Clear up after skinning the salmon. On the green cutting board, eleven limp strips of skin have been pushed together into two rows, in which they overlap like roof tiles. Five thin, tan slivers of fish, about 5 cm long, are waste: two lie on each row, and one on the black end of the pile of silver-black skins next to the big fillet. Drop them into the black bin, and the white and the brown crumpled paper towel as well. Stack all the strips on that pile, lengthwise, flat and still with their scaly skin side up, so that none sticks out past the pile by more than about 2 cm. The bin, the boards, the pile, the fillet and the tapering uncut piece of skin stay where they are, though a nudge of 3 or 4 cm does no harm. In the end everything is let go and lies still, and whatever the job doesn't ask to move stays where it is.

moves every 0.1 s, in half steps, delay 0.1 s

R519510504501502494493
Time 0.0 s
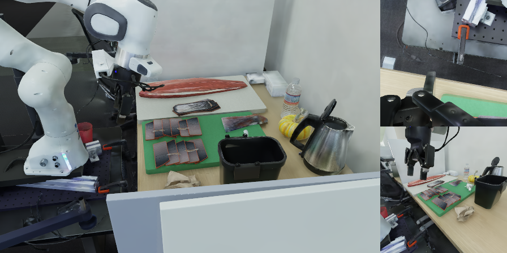C535 R443631444468594491470499595088e349536462

R540520510502506492493
R557532516502508489482
R565534516501508487488
R559530515503508486490
R556530514503508486487
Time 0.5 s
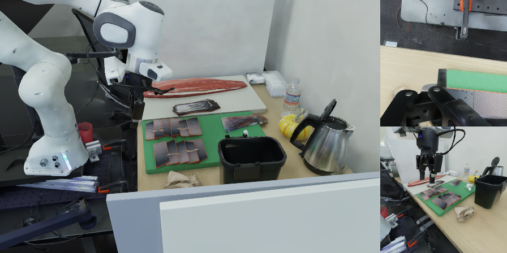C535 R455637446476597494475500597068e356533462

R560532517503508486487
R560532517502506489490
R559532515504508488487
R561528514503508486488
R553528514501506487488
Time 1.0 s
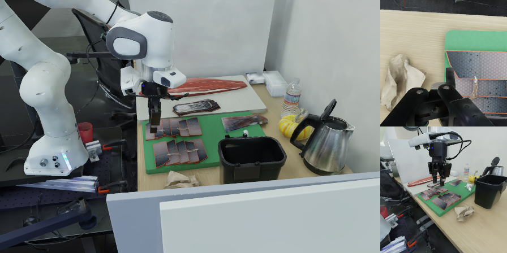C535 R470645450488599498482500598051e368529461

R532518510501504494500
R526512507501504494487
R528510506503504493487
R530516510503504493490
R523516507501504494500
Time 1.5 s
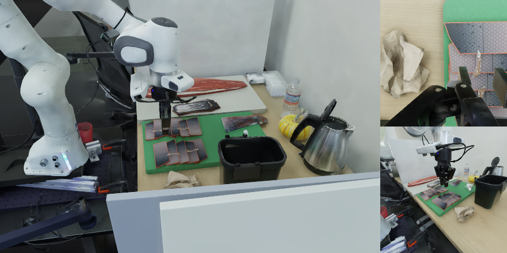C535 R479649452495600499487500599030e375528462

R519508504
R513506506501502497500
R515506505
R515508505501502497500
R515506505502502496500
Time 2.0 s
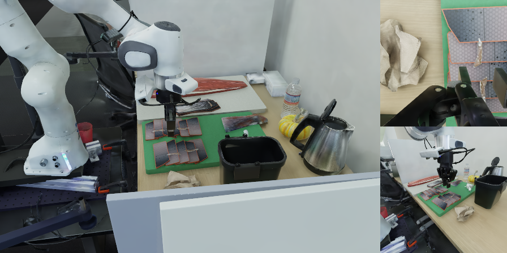C535 R483651453498600500489500599030e380527462

R512506504
R507504503
R504502502
hold
hold
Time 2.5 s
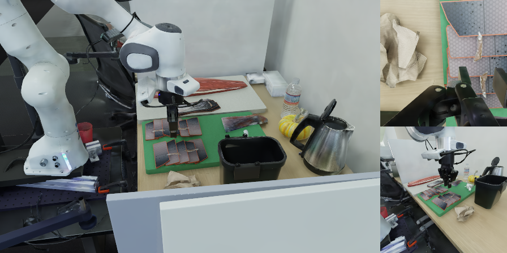C535 R485652454499600501489499599030e382527462

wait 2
R498522504499502498500
R496544509499504498500
R495566515499506498500
R498566515500506500500
R499558513500506500500
R500532507
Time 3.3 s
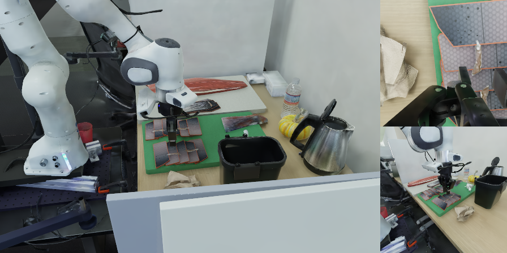C535 R484665456500600500493500600030e390527463

R499524506
R498524504
R499534506500502500500
R500528504
R500518504
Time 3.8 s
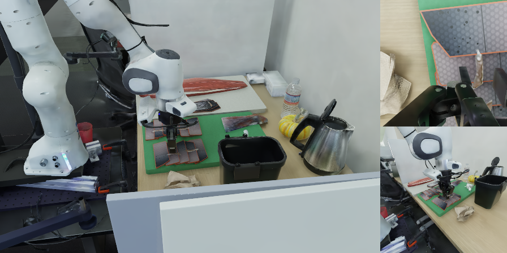C535 R484673457500600500495500600030e398528465

R499512503
R498514501
R499516503
R499516503500502500500
R499512503
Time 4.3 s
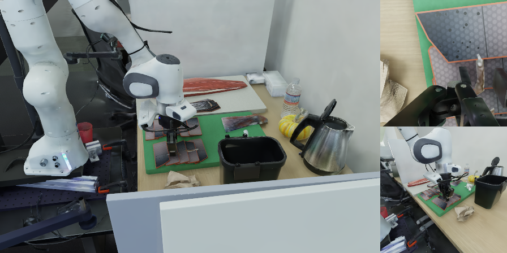C535 R483677458499600500496500600030e402529466

R500504500500500500470
R501500502500500500470
R500500500500500500473
R498500501500500500483
R498500501500500500491
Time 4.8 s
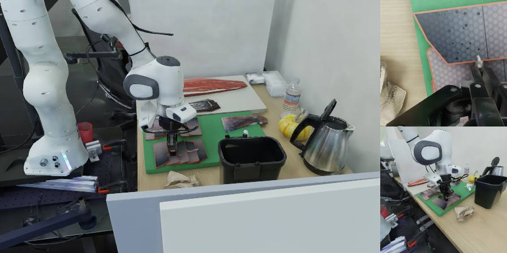C535 R484678458500600500496500600009e403529466

R498500501500500500491
R510476494500500500491
R522450486
R538414474
R542400469
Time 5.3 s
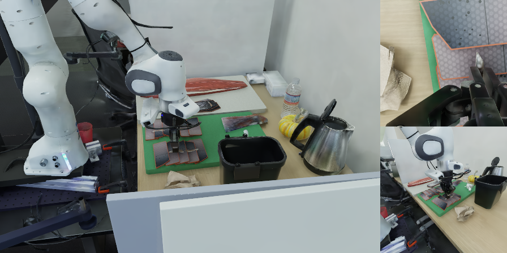C535 R487671456500600500496500600009e400528465

R546396468
R545400470
R546414468
R546424468
R550448466
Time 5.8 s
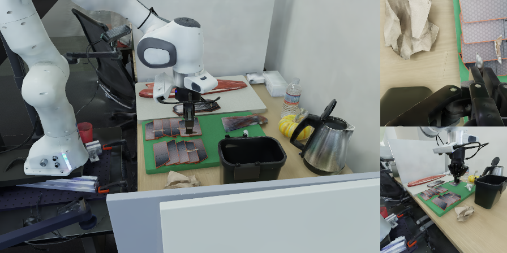C535 R499646449500600500496500600009e393527463

R553466464
R555478463
R558486464
R559492463
R561500462
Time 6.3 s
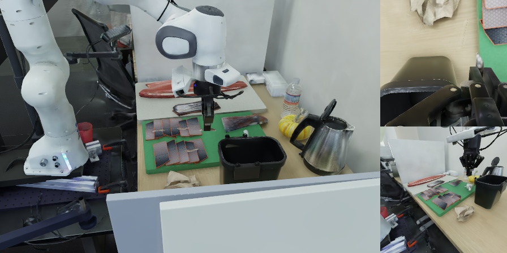C535 R513638440500600500496500600009e403529464

R561500462
R559496463
R556496465
R536498478
R527498483
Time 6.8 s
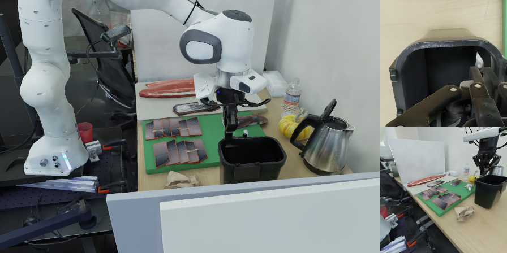C535 R528638430500600500496500600009e418534465

R526498481
R529498479
R525502484
R517498489
R514498489
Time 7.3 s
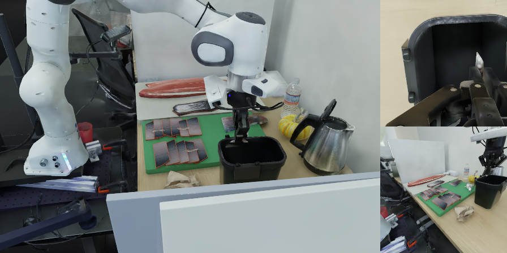C535 R535638427500600500496500600009e425537464

R512498490
R514500491
R514498491
R511498491
R506498494500500500521
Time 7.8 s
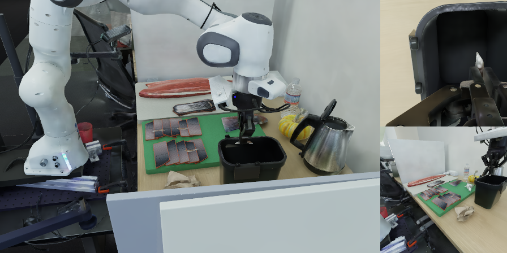C535 R538638425500600500496500600009e428539464

R501500497500500500521
R502500499500500500521
R502498499500500500511
R501498497
R501500497
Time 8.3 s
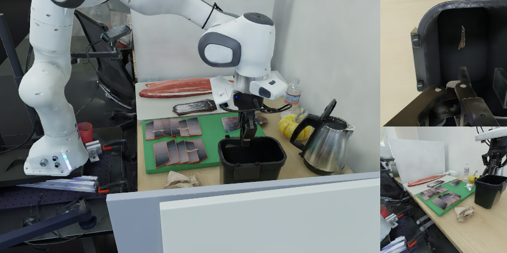C535 R538638424500600500496500600030e428539464

hold
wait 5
R483500518
R465500534500498500500
R448498549499496498500
R446498549499494498500
